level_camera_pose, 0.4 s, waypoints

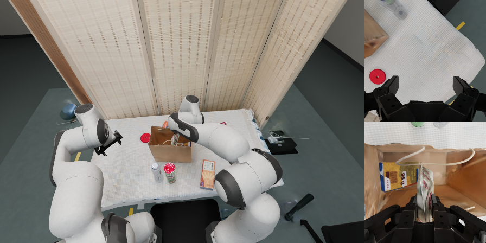R -39 885 603, -26 97 3, -97 -26 5, 18. L -395 792 435, 0 100 0, -68 0 -73, 85. Camera 1165, -1 79 62, 100 1 0
R490721401474597503403474505018 L401698359500600500432500427085

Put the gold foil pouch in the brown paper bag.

R490746401474596503404474504018
